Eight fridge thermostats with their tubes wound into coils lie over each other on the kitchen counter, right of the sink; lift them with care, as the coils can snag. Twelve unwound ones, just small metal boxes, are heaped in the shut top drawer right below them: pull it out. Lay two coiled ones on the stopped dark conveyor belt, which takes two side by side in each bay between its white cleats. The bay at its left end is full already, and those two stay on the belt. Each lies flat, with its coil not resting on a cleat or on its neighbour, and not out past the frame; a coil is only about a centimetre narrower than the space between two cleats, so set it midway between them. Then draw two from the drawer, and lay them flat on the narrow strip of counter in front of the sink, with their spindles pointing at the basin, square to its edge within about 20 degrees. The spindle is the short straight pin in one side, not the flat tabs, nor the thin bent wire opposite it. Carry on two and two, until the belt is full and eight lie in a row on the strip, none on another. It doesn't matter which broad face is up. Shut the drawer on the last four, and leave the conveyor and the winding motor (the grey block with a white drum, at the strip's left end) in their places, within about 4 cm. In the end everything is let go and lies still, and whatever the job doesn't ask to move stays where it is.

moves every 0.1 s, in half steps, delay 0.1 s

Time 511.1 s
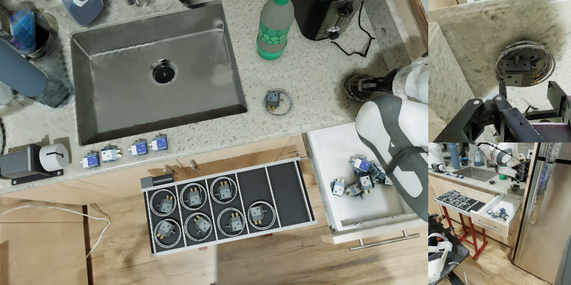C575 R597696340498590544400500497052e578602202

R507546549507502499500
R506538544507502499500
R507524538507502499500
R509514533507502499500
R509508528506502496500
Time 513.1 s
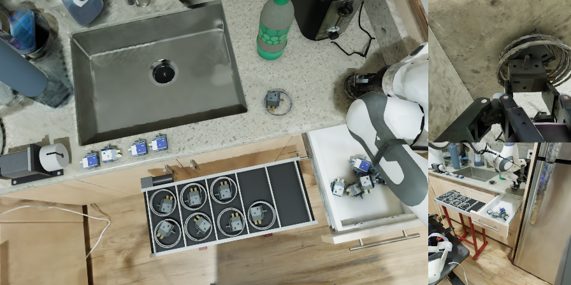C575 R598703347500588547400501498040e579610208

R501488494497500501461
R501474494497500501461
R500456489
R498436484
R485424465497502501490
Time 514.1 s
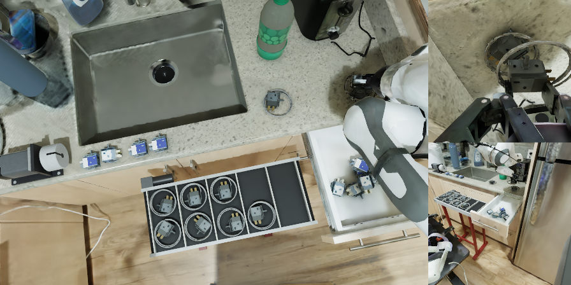C575 R590694340501589546400499505040e575599201

R387490322496532498490
R394486317498532499490
R396484316498534499490
R399486319500534500490
R393500332501536503490
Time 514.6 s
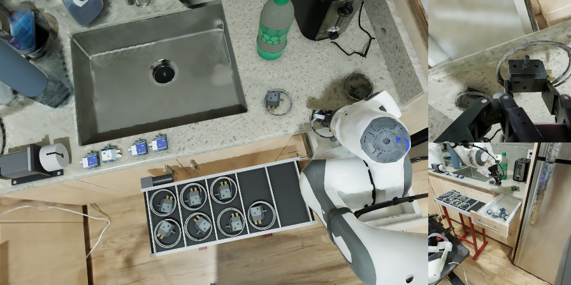C575 R565698313512590542403501525040e558583188

R389514343503536503490
R384540367505536504490
R382558386505536504490
R384580415506536505490
R390596438505536504490
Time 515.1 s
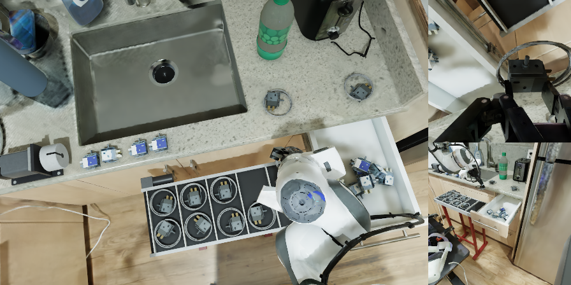C575 R541708290520589540411500545040e545578181

R400606460505534502490
R408612474504534500490
R432604491505526498490
R452594505506520496490
R479578513504512495490
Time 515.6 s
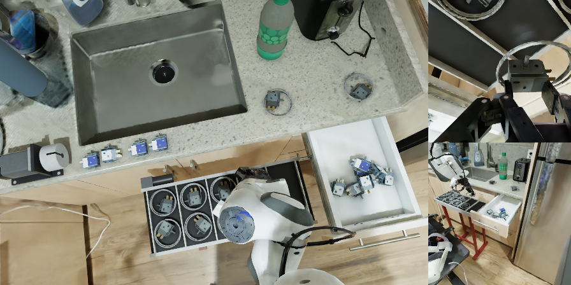C575 R523729281525589537420498560040e531586187

R496564518504508495490
R504548520505504498490
R504536520
R502518516
R499504513
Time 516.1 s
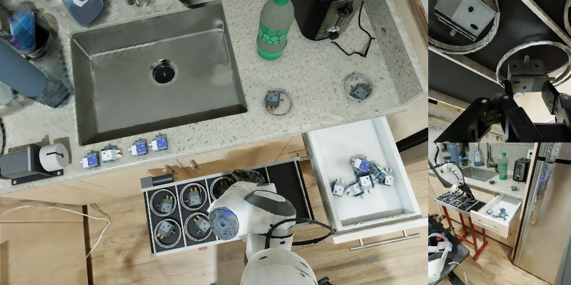C575 R523741282529588537422499563040e523594193

R497494512
R496488509
R497488507
R498488505
R498490504
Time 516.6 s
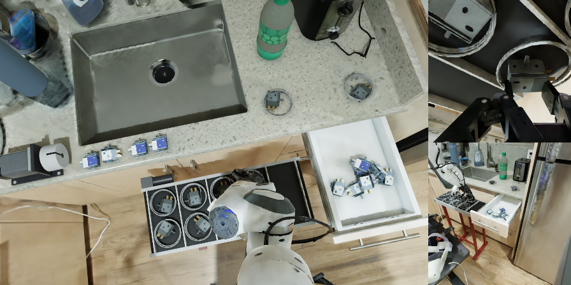C575 R522741283528588538422498563040e522595194

R499492502
R500494500
R500496500
hold
hold
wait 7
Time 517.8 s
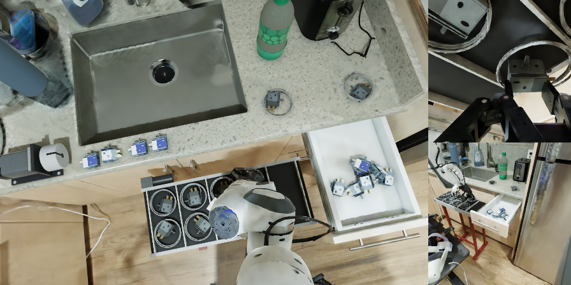C575 R522740284528588539422497563040e521595194

R502500496
R505504498
R510508498496500498490
R513512495
R514518493
R513520490495500498490
R510522491495500498490
R509520495
R506518496
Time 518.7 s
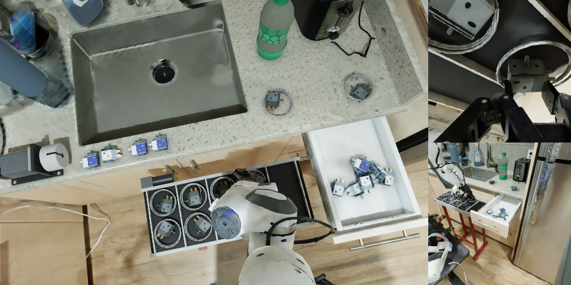C575 R524741283529588538423498563040e522595194

R503516497
R503516497
R503516499
R503516499
R503514499
R504508502
R500504504
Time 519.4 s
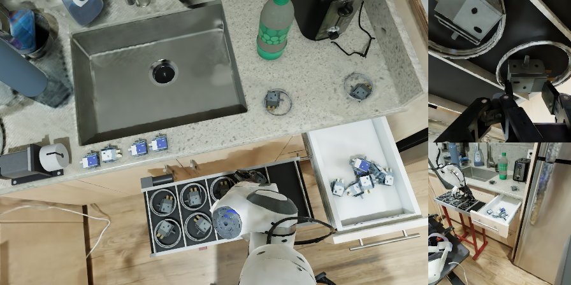C575 R524743282529589536422500563040e522596195

R499500506
R497500507
R498500505
hold
hold
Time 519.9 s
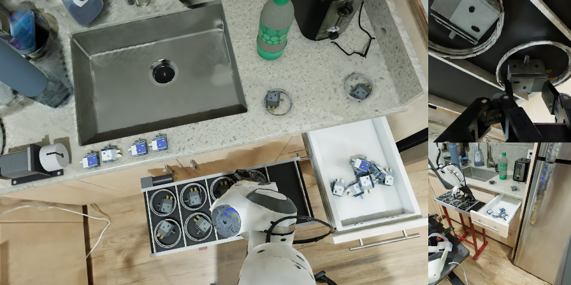C575 R524743283529589536422500563040e522596195

hold
hold
R501498498500500500516
R501498498501500498516
R501498498500500500516
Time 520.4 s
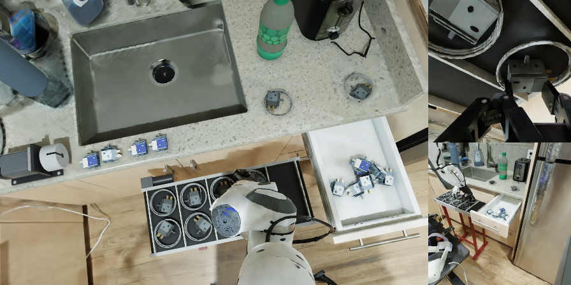C575 R524743283529589536422500563043e522596195

R501498498500500500510
R498480495
R495460491
R505430485499502502500
R515406476498504504500
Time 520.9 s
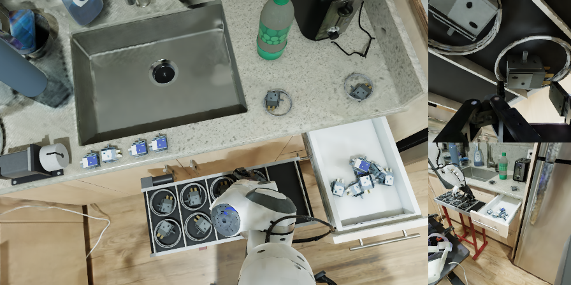C575 R524741284530588537422500563056e524594194

R558406469494514513511
R597416465490522522510
R636432465488528527508
R655440467486532531500
R657448467486532531500
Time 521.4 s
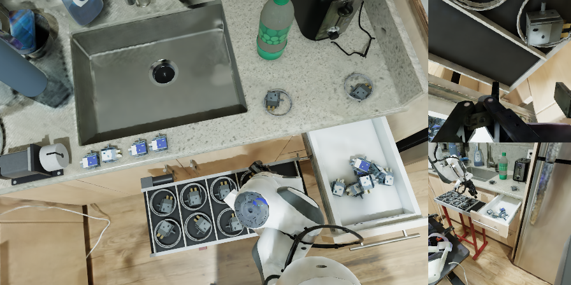C575 R542728283526593528433496574066e538585189

R651452471488534532500
R648460472487534529500
R646468473486534527500
R647476476484534526500
R648482483483536523500
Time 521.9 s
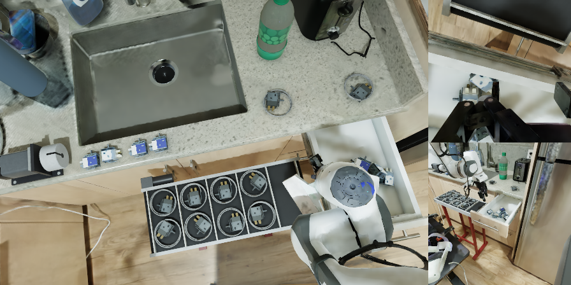C575 R574722279513598514453493588066e558581186

R643488489482534520500
R637494498483532519500
R615502503486528516500
R599510509487526514500
R570514510489520510500
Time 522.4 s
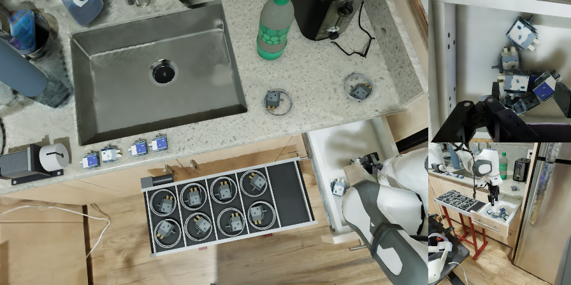C575 R598719276504600504471498596066e568582185

R552514512492514507500
R527510512496508505500
R515508511497504503500
R507504508
R505504504
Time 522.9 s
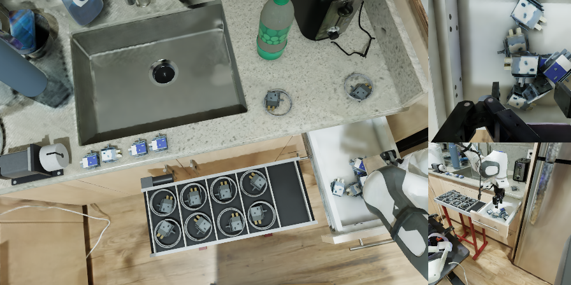C575 R605720277500600500477500597066e572585188

R505502504
R507504503
R507502503
R505502502
R504502500
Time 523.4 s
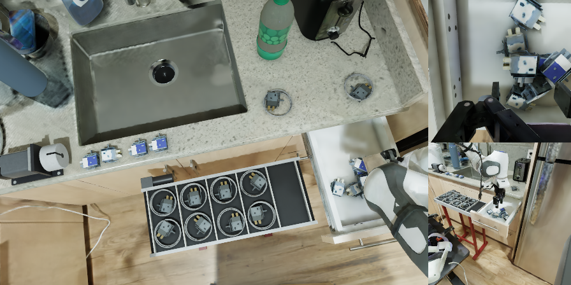C575 R606721278500600499478501598066e572585189

hold
hold
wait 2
R497500503500506500495
R496502509500512500495
R489508526500532500500
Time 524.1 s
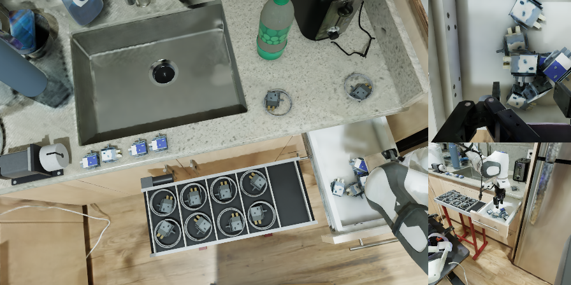C575 R606721278499600499479501598061e572586190

R480514544501552498500
R471528564499574497500
R467538577499588497500
R469550578497586497500
R478558573497580497500
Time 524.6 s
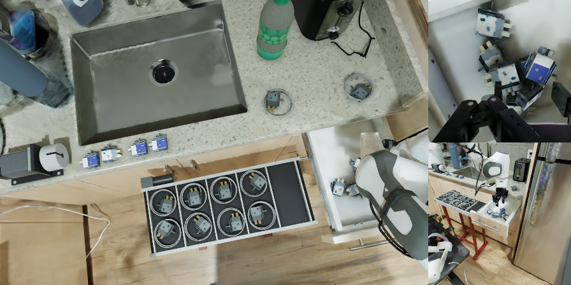C575 R602724286498600500516500599061e570590194

R492562553497558497500
R502562536500538496500
R508556521500522496500
R511548514500514496500
R510538513502508495500
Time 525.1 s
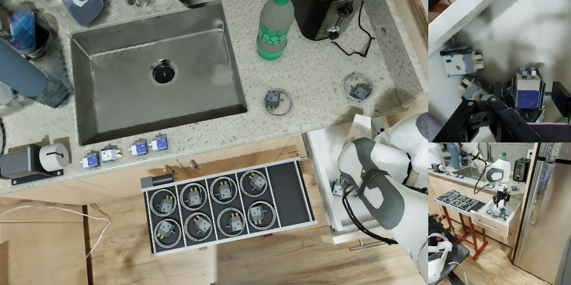C575 R598735293497600498545503589061e568599204

R508530512504506495500
R508520512504504495500
R506512511504504495500
R506506511504504495500
R506502511504504495500
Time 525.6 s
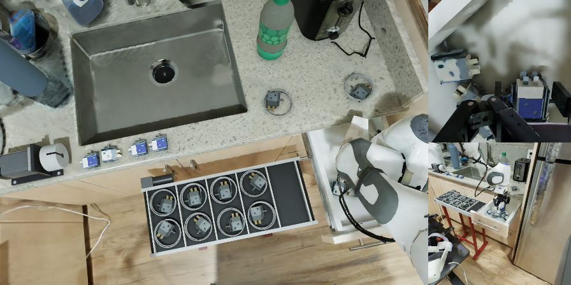C575 R599739293497600498545503589061e568602206

R507502510504504495500
R507502510504504495500
R506502507502502495500
R503502503
hold
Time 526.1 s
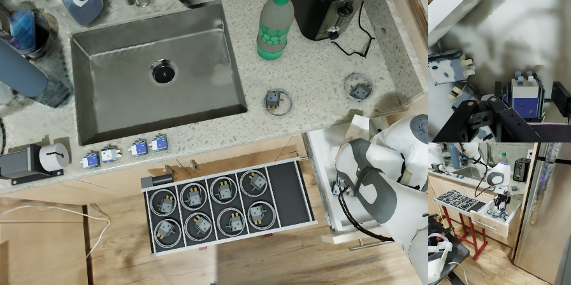C575 R599739295499600499547501588061e568602206

hold
hold
hold
hold
hold
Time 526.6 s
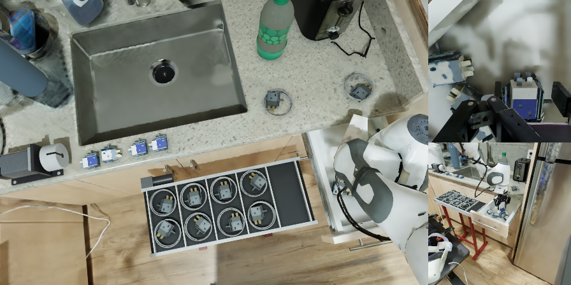C575 R600739295500600499547501588061e567603206

hold
hold
R499500497500500500460
R499500497500500500460
R499498497500500500460
R499498497500500500460
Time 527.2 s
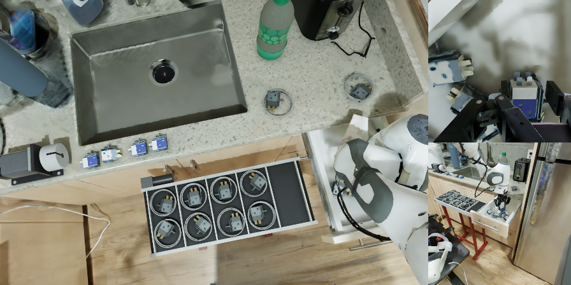C575 R600739295500600499547501588038e567603206

R499498497500500500463
R499500497500500500464
R499482497500500500464
R499464497500500500464
R499436497
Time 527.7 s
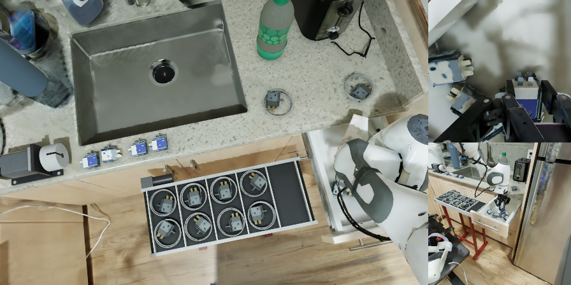C575 R600739295500600499547500588036e567602206

R497408497
R469396491497496501490
R443394485496492500490
R397402480496484500490
R363410478496480500490
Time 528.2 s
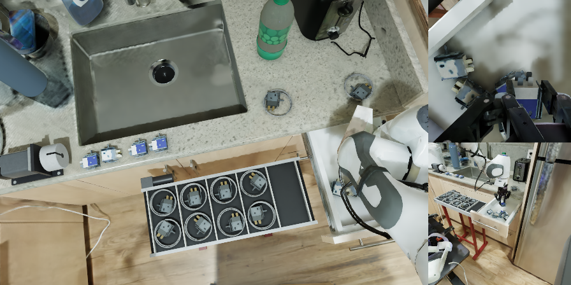C575 R596726298500600502545499589036e565596202

R341414477496478500490
R333416476496476500490
R338416476496476500490
R342414475496476500490
R349414476496476498490
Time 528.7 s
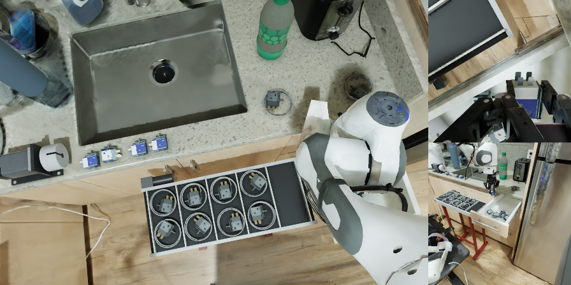C575 R562711298499600501530499596036e554587194

R350416479496476498490
R349418480496476498490
R348420482496476498490
R347426490496476498490
R345432499497476497490
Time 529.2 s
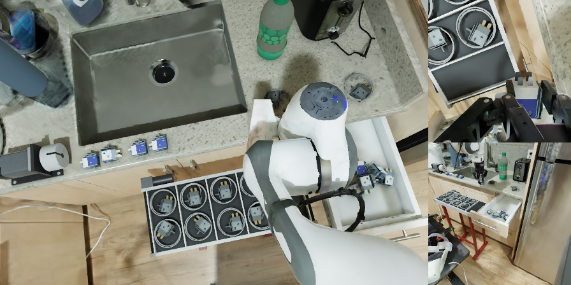C575 R531698296498600501514499599036e547582188

R343450509497474497490
R341464518497474497490
R340486529497474497490
R339504542497476497490
R337524550497476497490
